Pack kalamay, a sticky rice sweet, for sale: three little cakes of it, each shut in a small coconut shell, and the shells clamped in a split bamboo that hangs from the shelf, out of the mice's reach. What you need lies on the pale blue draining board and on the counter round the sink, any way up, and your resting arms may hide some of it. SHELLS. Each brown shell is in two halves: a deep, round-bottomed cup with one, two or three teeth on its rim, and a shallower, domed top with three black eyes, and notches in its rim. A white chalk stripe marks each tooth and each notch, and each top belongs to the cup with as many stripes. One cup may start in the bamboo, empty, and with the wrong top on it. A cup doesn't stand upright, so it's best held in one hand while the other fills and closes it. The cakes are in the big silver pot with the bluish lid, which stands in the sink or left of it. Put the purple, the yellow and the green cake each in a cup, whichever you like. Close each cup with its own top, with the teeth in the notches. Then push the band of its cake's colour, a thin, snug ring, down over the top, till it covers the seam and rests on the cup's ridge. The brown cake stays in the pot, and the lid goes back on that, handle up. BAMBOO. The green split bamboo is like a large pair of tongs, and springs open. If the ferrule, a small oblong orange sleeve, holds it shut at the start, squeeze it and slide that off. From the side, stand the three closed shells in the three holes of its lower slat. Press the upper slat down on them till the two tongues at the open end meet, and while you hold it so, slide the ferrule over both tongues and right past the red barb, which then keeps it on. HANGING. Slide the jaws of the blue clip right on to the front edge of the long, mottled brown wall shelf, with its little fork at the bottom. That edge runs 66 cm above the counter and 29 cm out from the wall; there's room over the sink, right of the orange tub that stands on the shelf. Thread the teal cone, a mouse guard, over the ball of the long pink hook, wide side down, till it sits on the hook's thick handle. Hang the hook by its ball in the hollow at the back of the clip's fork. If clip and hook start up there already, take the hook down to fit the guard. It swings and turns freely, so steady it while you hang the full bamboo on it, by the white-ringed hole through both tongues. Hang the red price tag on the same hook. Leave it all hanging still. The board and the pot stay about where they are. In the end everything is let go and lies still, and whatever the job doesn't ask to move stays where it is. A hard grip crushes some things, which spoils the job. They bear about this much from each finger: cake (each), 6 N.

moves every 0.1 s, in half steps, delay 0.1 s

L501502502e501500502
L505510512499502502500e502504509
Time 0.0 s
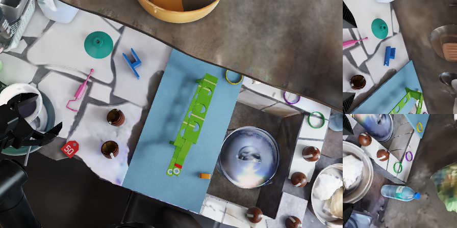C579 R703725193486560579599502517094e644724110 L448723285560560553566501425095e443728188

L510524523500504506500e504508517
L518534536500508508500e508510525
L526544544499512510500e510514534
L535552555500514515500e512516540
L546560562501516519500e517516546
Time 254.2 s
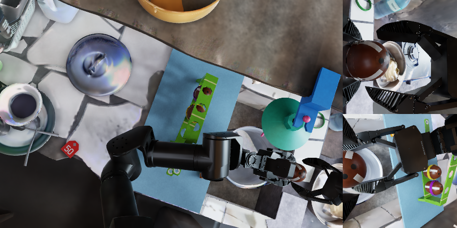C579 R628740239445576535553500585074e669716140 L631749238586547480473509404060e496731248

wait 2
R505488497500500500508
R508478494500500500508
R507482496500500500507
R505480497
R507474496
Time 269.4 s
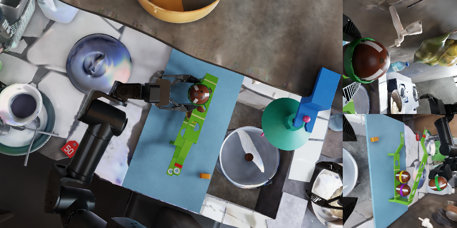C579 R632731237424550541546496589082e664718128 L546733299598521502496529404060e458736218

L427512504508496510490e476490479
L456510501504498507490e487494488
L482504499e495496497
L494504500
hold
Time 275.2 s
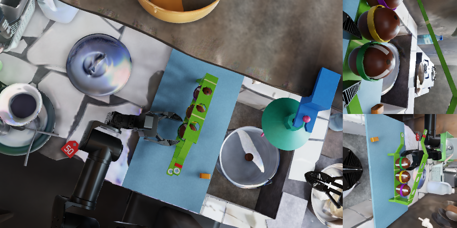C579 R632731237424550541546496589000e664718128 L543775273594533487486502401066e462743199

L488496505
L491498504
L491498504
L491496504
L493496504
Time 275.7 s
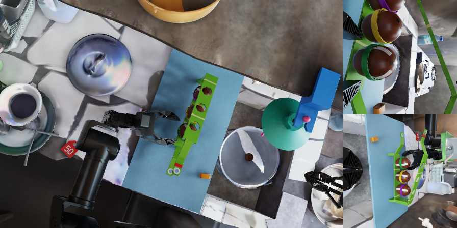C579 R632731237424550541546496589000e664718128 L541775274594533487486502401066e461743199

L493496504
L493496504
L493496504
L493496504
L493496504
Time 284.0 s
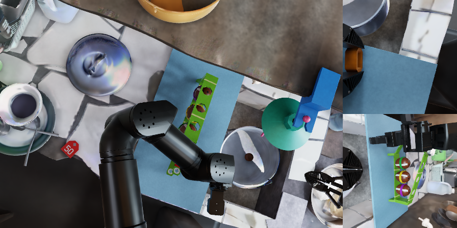C579 R632731237424550541546496589000e664718128 L566789233499600491401500511037e498686270

L500478500
L501476502
L499472502
L503476503
L501490502
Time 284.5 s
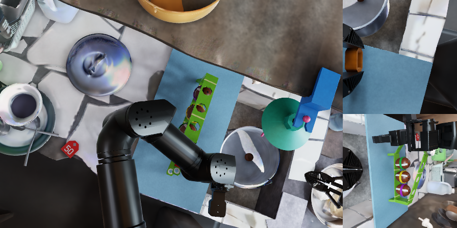C579 R632731237424550541546496589000e664718128 L566784233499600491401500511037e496684270

hold
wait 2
R498502501e498504501
R493506511501502504500e494514509
R482510522501502513500e489528520
R471516538502500517500e485540535
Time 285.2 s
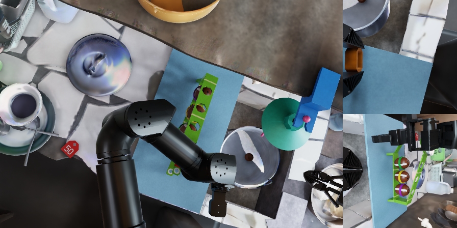C579 R630732239422547542546498589000e662721132 L566783233499600491401500510037e496683270

R458518551501498519500e480548553
R439516561502494523500e474554568
R418512570502490525500e471554581
R396508574502484523500e467550597
R373500576503478519500e465542609
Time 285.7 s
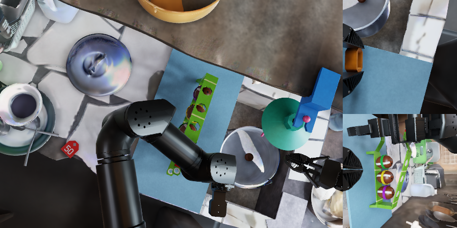C579 R613736254412530536540504592000e656732148 L566783233499600491401500510037e496683270

R355494572502474515500e463532618
R343486563501470511500e461518624
R334482550503466505500e459506626
R335482538505464497500e458492623
R344486521504466493500e460482614
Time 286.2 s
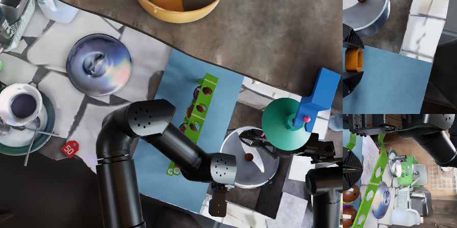C579 R573733268403523512513504599000e646737177 L566783233499600491401500510037e496683270

R359490509505468489500e464474600
R380496500505472487500e465472586
R404500496505476487500e472472569
R431504494503484488500e479476550
R461504498502490492500e486486529
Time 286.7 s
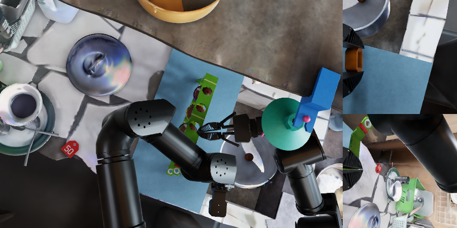C579 R545731268406533491490500600000e639732196 L566783233499600491401500510037e496683270

R485502500e493494513
R496502501
hold
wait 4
R503510495
R504522491
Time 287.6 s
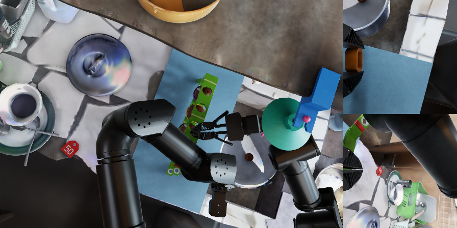C579 R544732268407534489488499599000e638731199 L566783233499600491401500510037e496683270

R504522491
R500522492
R500524492e515498489
R500522494e517496492
R502524494
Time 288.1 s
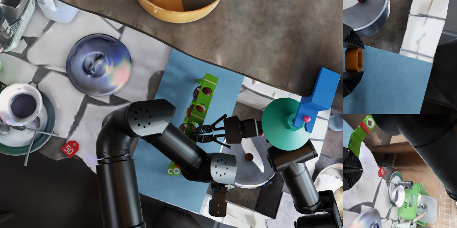C579 R544737266407534489488500599000e639732197 L566783233499600491401500510037e496683270

R500528494
R500526494
R500528494
R500530494
R501528496
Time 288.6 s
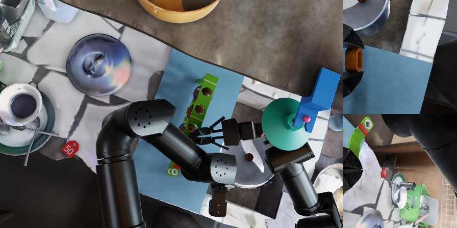C579 R543742264407534489488499599000e639732195 L566783233499600491401500510037e496683270

R501526496e510498494
R501528496e512498495
R501528496
R501524496
R501526496
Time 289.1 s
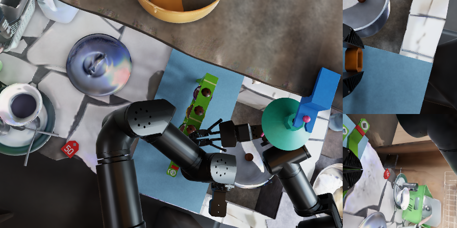C579 R543746264406534489488499599000e640733194 L566783233499600491401500510037e496683270

R501526496
R502522499
R502520499
R502522499
R501522498
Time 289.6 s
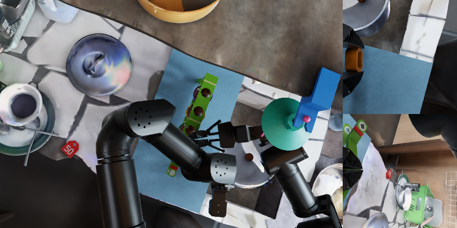C579 R543750263406534489488499599000e640734193 L566783233499600491401500510037e496683270

R501520498e508496500
R501516498e508494500
R502512499
R502512501
R502514501
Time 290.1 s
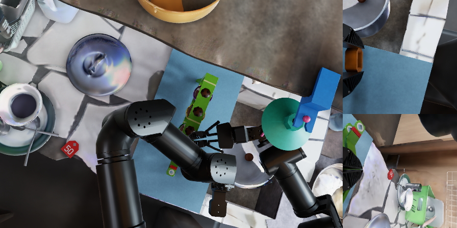C579 R543753263406534489488499599000e640733193 L566783233499600491401500510037e496683270

R502514501
R502514499
R502514499
R502516499
R501516498
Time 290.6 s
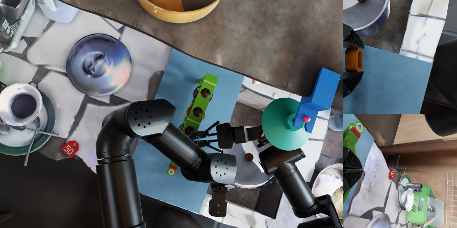C579 R543754263406534489488499599000e640734193 L566783233499600491401500510037e496683270

R501516498
R501512498
R501514498e508496500
R500514500e508494502
R504516501
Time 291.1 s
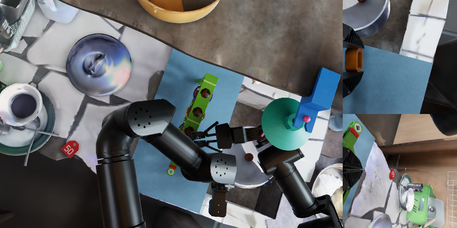C579 R542756263406534489488499599000e640734193 L566783233499600491401500510037e496683270

R504512501
R504508501
R504506501
R504506501
R502506501
R502506501
R502506501
R502506501
R502504501
R502504501
R502504501
R502504501
R502504501
R502504501
R502504501
R502504501
R502504501
R502504501 L491496496500504500490
R502504501 L479492493500508500490
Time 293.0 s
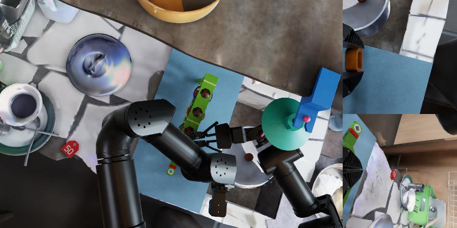C579 R543757263406534489488499599000e641733193 L565783233499600491401500511037e495683270

R502504501 L479494493500506500490
R502504501 L479494494500506500490
R502504501 L475492492500508500490
R502504501 L479494494
R502504501 L479494493500506500490
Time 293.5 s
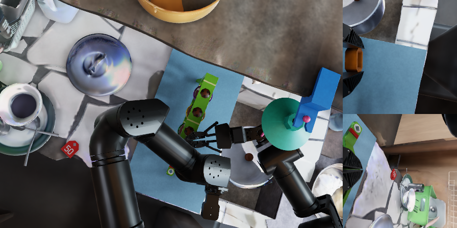C579 R543757263406534489488499599000e641733193 L560781231499600491401500517037e491680270

R502504501 L475492492500508500490
R502504501 L479494493500506500490
R502504501 L481494495500506500490
R502504501 L475494492500508500490
R502504501 L479494493500506500490
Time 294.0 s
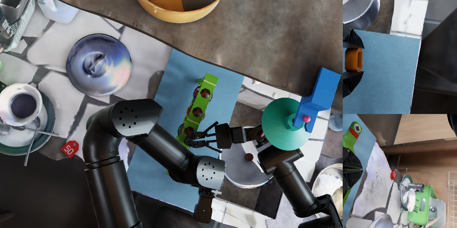C579 R543757263406534489488499599000e641733193 L555779229499600491403501522037e487678269

R502504501 L479494493500506500490
R502504501 L477492494502508501490
R502504501 L479494494499506502490
R502504501 L479494493500506500490
R502504501 L475494492500506500490
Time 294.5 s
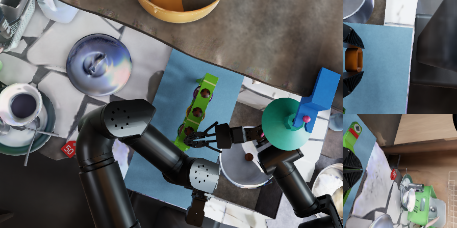C579 R543757263406534489488499599000e641733193 L550777228498600492404501527037e483676268

R502504501 L478494490500506500490
R502504501 L479494494500506500490
R502504501 L475492493500508500490
R502504501 L479494494500506500490
R502504501 L479494494500506500490
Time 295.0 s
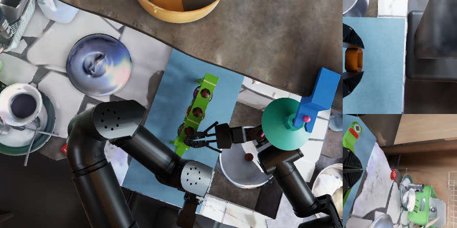C579 R543757263406534489488499599000e641733193 L544775226498600491405501533037e478674267

R502504501 L475494493500508500490
R502504501 L479496494
R502504501 L478496498499504502490
R502504501 L475494500500506500490
R502504501 L479494501
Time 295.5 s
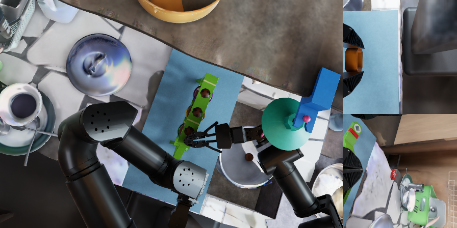C579 R543757263406534489488499599000e641733193 L539774225497600491407501538037e473672265

R502504501 L481496501
R502504501 L483498504500504500490
R502504501 L481498503
R502504501 L484498504
R502504501 L486500505
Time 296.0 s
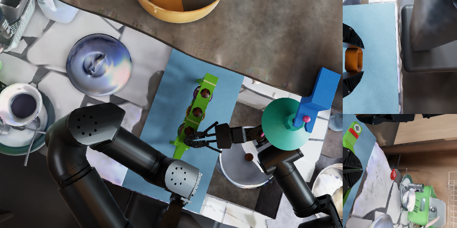C579 R543757263406534489488499599000e641733193 L534773226497600491408501539037e467670263

R502504501 L488500507
R502504501 L490502508
R502504501 L492502508
R502504501 L492502508
R502504501 L492500508
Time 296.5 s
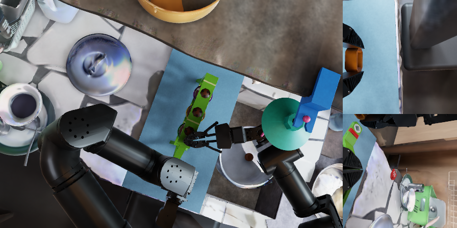C579 R543757263406534489488499599000e641733193 L532773227497600491408501540037e464670261

R502504501 L494500507
R502504501 L495502505
R502504501 L495502505
R502504501 L495502505
R502504501 L494502507
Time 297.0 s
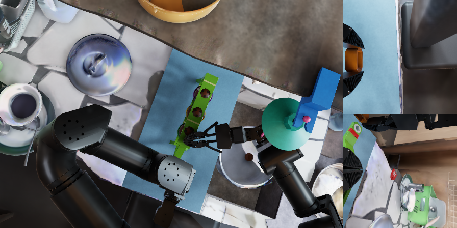C579 R543757263406534489488499599000e641733193 L531773228497600491408501540037e462669260

R502504501 L494502507
R502504501 L494500507
R502504501 L495500505
R502504501 L495502505
R502504499 L494502507
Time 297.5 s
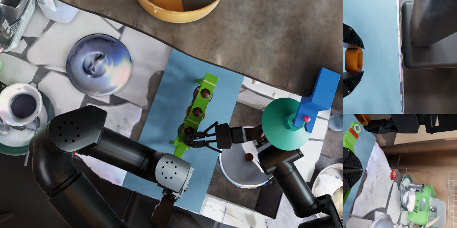C579 R543757263406534489488499599000e641733193 L529773229497600491408501540037e460669258

R502504501 L494502507
R502504501 L497502505e493510496
R502504501 Le496510499
R502504501
R502504499
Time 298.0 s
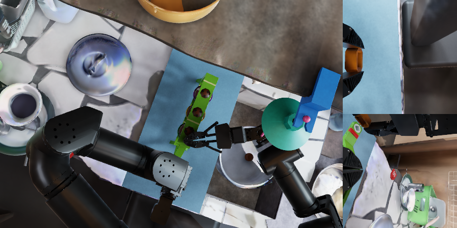C579 R543757263406534489488499599000e641733193 L528773230497600491408501539037e459670258

R502504501
R502504501
R502504501
R502504501
R502504501
R502504501
R502504501
R502504501
R502504499
R502504499 L507500506
R502504501 L513500514499502502490
R502504501 L511500515
R502504501 L509500513
R502504501 L506500510
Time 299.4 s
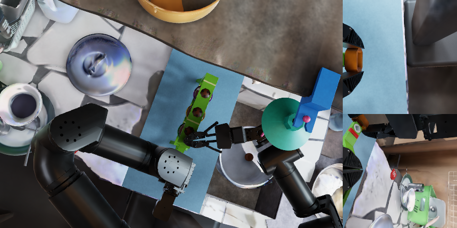C579 R543757263406534489488499599000e641733193 L530773233496600491409500540037e461669259

R502504501 L506500510
R502504501 L507500514
R502504501 L508500519
R502504501 L509500521
R502504501 L511498521
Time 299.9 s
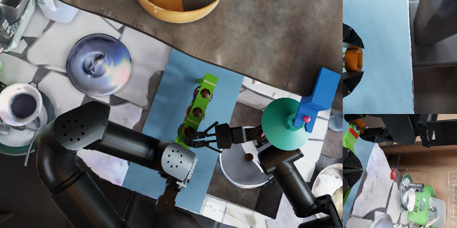C579 R543757263406534489488499599000e641733193 L532773237496600491409500540037e463669260

R502504501 L507498514
R502504501 L505498514
R502504501 L507500514
R502504501 L508500517
R502504501 L507498512
